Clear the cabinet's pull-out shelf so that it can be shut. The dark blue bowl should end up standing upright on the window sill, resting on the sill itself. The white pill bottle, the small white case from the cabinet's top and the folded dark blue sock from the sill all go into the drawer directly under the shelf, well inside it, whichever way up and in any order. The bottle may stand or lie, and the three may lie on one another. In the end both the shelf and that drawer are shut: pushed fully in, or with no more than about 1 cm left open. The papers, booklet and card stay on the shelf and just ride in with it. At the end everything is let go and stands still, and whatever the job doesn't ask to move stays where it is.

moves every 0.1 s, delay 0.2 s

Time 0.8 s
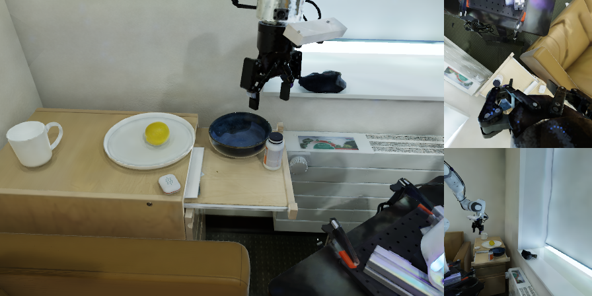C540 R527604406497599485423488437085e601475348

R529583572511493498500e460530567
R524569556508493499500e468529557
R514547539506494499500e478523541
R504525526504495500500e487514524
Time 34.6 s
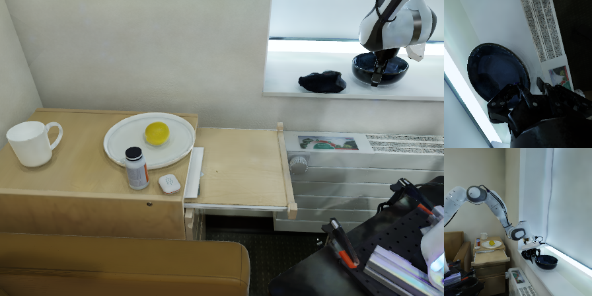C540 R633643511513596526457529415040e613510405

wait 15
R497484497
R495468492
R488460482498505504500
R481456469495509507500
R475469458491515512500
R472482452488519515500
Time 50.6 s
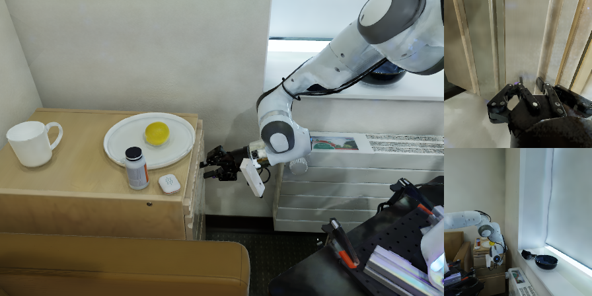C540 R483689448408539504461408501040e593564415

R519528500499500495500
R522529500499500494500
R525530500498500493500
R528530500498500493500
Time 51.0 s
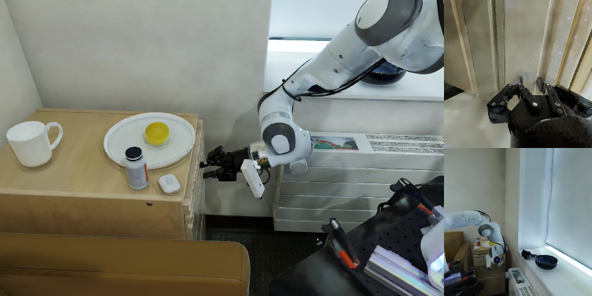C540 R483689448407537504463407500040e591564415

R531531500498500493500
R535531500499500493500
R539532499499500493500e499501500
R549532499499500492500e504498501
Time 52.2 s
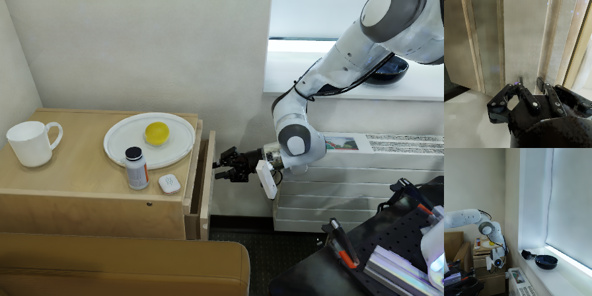C540 R494689447406535503465406502041e596561416

R571532498501500491500
R564531499501500491500
R558531499500501491500
R565532499500500490500
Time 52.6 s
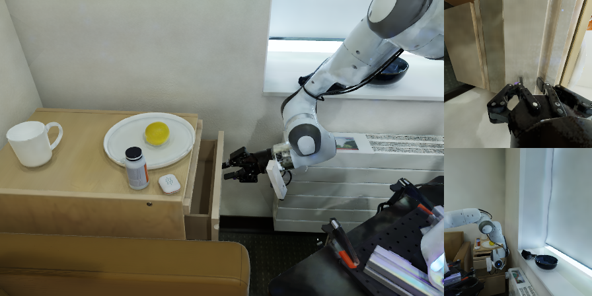C540 R502689447406535503465406502041e599559417

R575532498500500490500
R570531499501500490500
R568531499500501491500
R573532498500501491500
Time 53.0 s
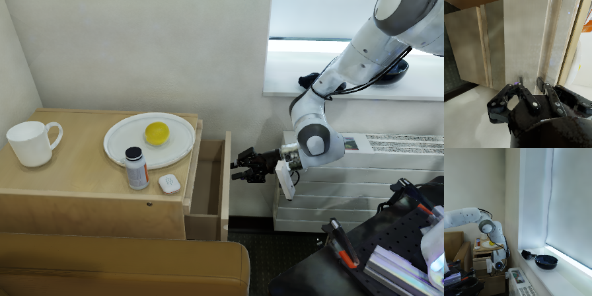C540 R509690447406535502465406502041e603557418

R564531499500501491500
R571531499500501490500
R568531499501501490500
R574531499501501490500
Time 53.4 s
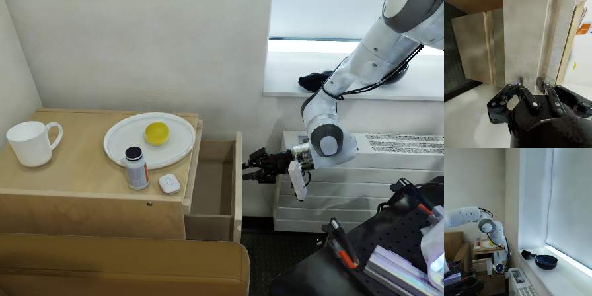C540 R517690446406534502466406502041e607556418

R566531499501501490500
R569531499500501490500
R568531499500501490500
R568531499500501490500
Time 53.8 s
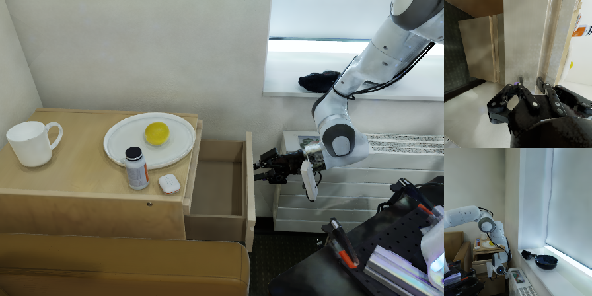C540 R526690446406535502465406501041e611554418

R566531499500502490500
R562531499500502490500
R558531499500502491500
R554531499500502491500
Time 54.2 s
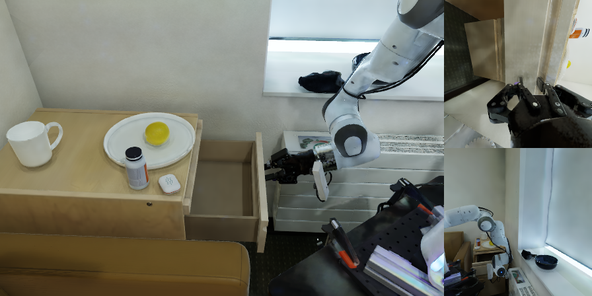C540 R533690446406535502465406501041e614553418

R548531500500502491500
R546531500500501490500
R545531500500501490500
R546531500500501490500
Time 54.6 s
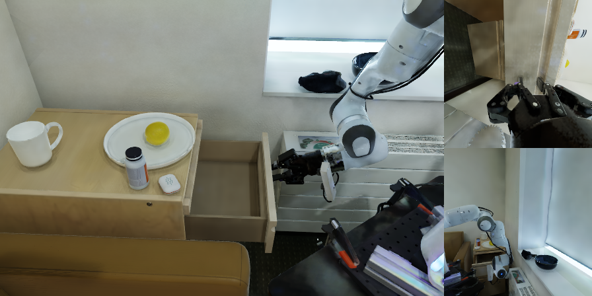C540 R538690446406534502466406502041e617552418

R548531500500502490500
R547531500500502490500
R545531500500502490500
R542531500500502490500
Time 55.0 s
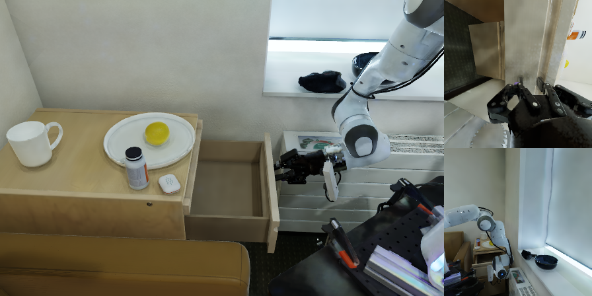C540 R540690446406535501465406501041e617552418

R540531500500502491500
R539531500500502491500
R538531500500502491500
R538531500500502491500
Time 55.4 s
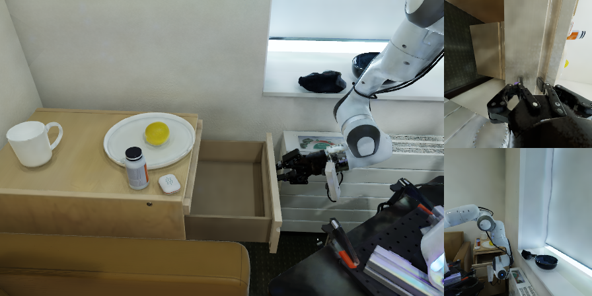C540 R541690446406535502465406501041e618551418

R538531500500502491500
R538531500500502491500
R537526500500502491500
R535521500500502491500
R534515500500502491500
R532510500500502491500
R530504500500502491500
R527499500500502491500
R527492499500502492500
R527485496499502493500
R535470496501498490540
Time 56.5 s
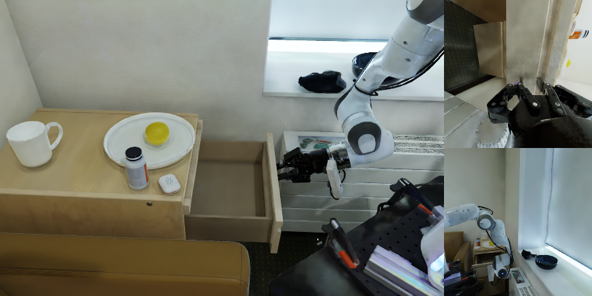C540 R543690447408540502460408500040e618548418

R541455496502494488540
R539445500505488487540
R535440502507482486533
R529441502508479485524
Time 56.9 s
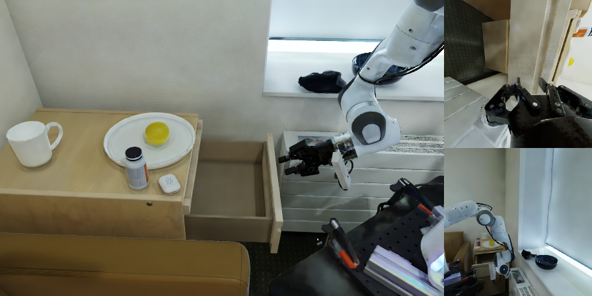C540 R551683452412547502453412494061e617539416

R525445501508478484515
R524449499508478484506
R525452499508478484500
R527454499508478484500
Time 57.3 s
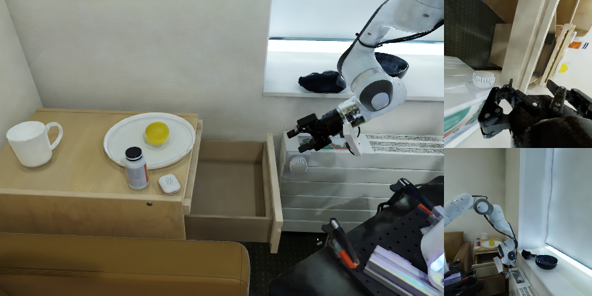C540 R555667460419559492445421472085e613523412

R530455500508479484500
R531456502508479484500
R531456503509479484500
R531456505509480484500
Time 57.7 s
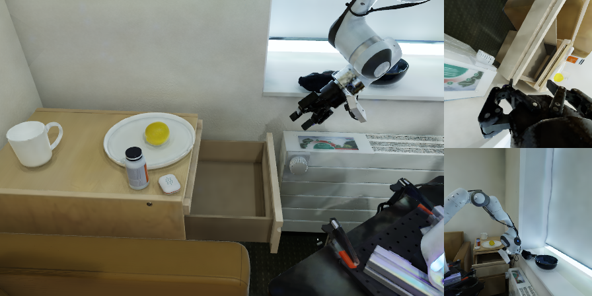C540 R558654466431571483444434450085e607512406

R531457506508480484500
R531460509508480485500
R532464510508480485500
R532471514507480485500
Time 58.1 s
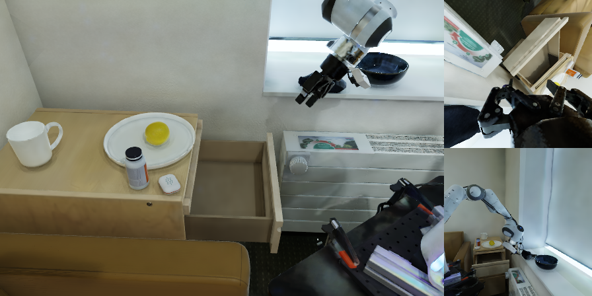C540 R561642472444581481447448433085e603504400

R533477516507480485500
R533486522507480485500
R534493526506479485500
R535500530506479485500
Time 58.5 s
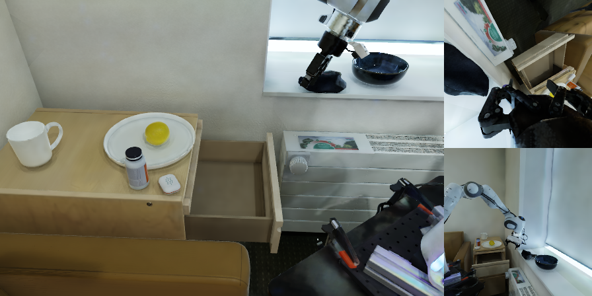C540 R564631481460590484457465416085e600501397

R535508535506479485500
R532513525503484488500
R533516527504484488500
R534517529504483487500
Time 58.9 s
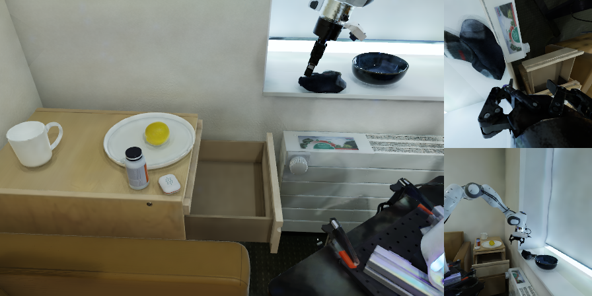C540 R567627492474596488470481406085e598502398

R534515524503485489500
R533514525503486489500
R533513523503487489500
R533513522503488489500
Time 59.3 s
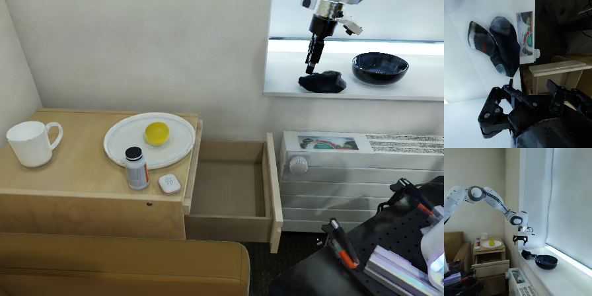C540 R569629501484598493483490402085e595508401

R532512519503489490500
R530512512501492492500
R530512510501494493500
R531512509500495493500
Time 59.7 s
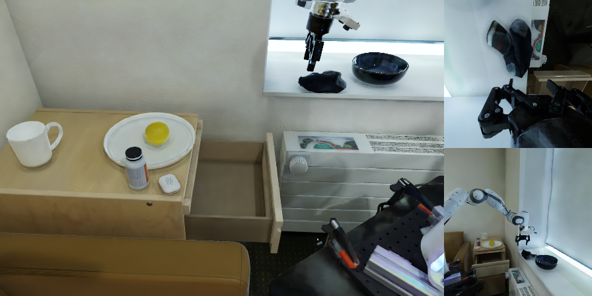C540 R571629509491600497494497400085e593512404

R531511509500495493500
R531511509500495493500
R531511508500495493500
R531511508500495493500
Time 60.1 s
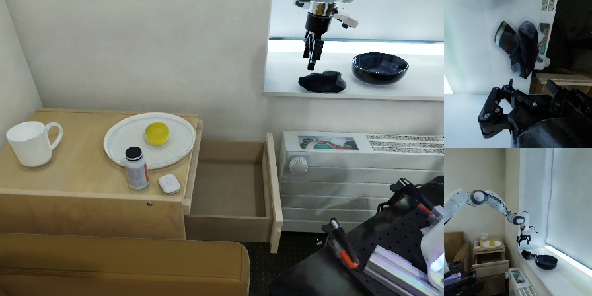C540 R572629512494600499499499400085e593514405

R531511506500495493500
R530511503500497494500
R529511500499498494500
R529511498498499495500
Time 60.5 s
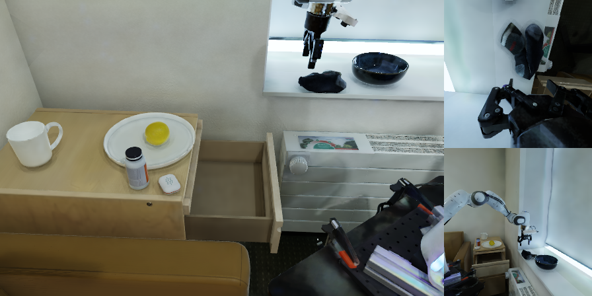C540 R572630515496600501502501400085e592515406

R529510498498499495500e509503504
R529510498498499495500
R525509497498500496500
R517506497
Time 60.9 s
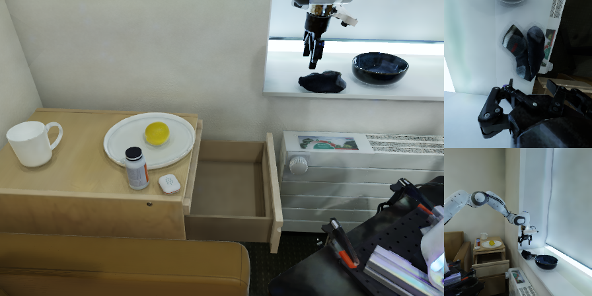C540 R575631515499600501504501400085e592516406

R507503497
R500500497
R496498497
R496498497
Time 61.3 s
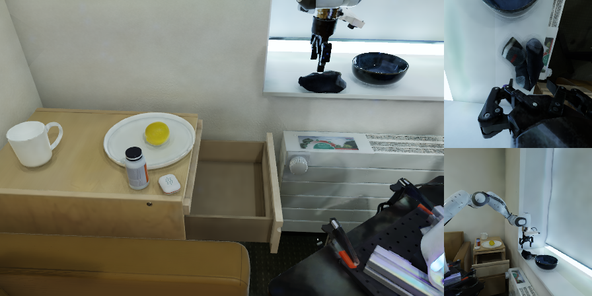C540 R580633515501600501504500400085e594517407

R498498497
R500497498
R501497498
R501497498
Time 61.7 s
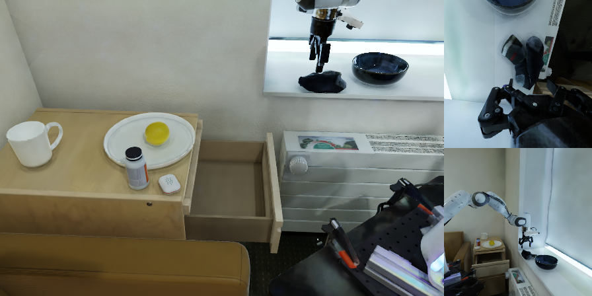C540 R579633515501600500504500400085e594517407

R500497498
R500497499
R499498499
hold
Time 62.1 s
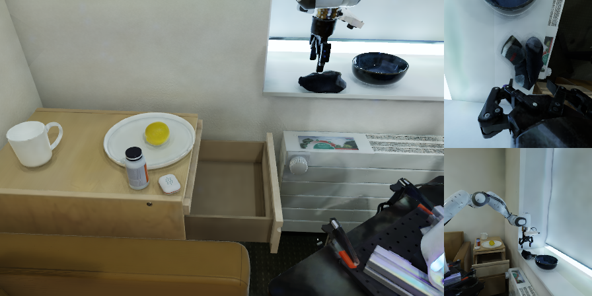C540 R579633515501600500504500400085e594517407

hold
hold
hold
R500505499
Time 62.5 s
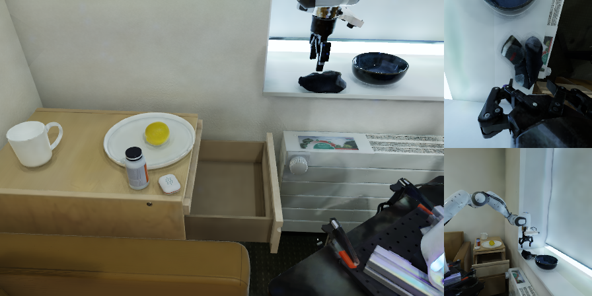C540 R579632514501600500503500400085e594517407

R500509499
R500514499
R500518499
R500521500500499500500
R500523501
R500523503
R500523504
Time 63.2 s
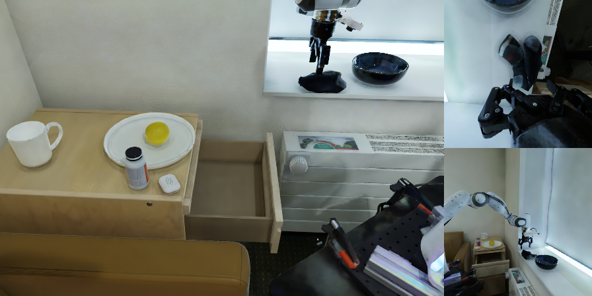C540 R579635513501600498503498400085e594517407

R500523506503499501500
R499523507503499501500
R499523507503499501500
R499523507503498501500
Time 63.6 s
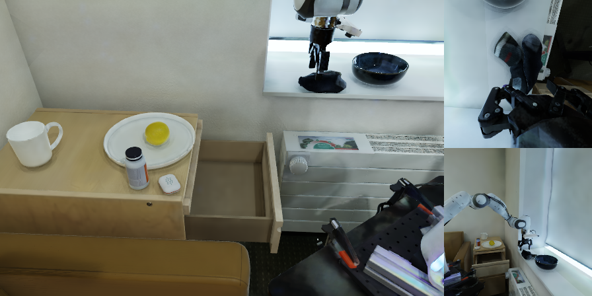C540 R579640512501600497504497400085e594520408

R499518508504498501500
R499517508504498501500
R500516508503498501500
R500516507503498501500
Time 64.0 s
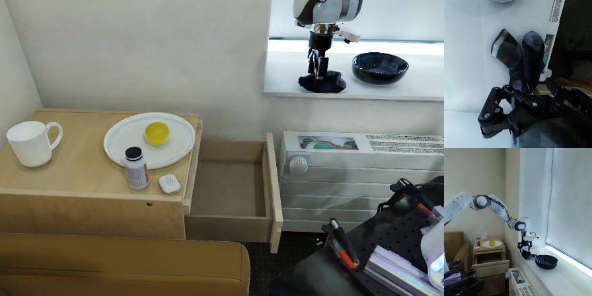C540 R579644512501600497504497400085e594522409

R500517508503498501500
R500517508503498501500
R499517508503498501500
R499514508503498501500
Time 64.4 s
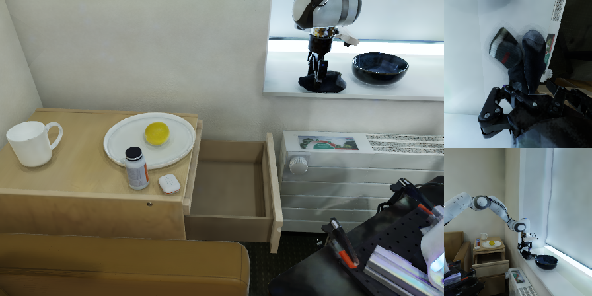C540 R579646511501600497504497400085e594523410

R499512508503498501500
R500511509503498501500
R500510509503498501500
R500510509503498501500
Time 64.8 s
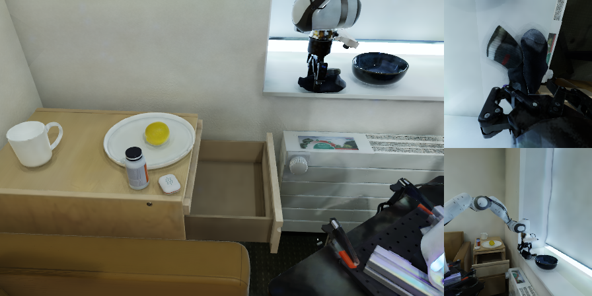C540 R579648511501600497504497400085e593523410

R500509509503498501500
R500509507502498501460
R499506505501499501460
R499503504501499501460
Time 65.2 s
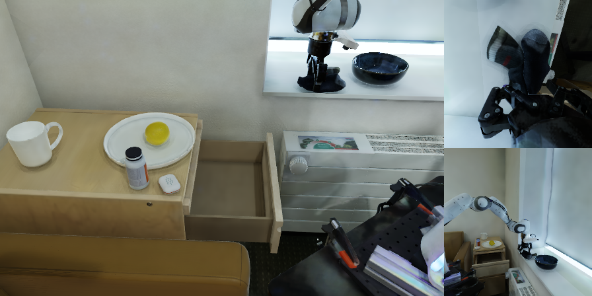C540 R579650512501600499504499400082e593524410

R498502500500500501460
R498505496499500500460
R498504496499500500460
R500500500
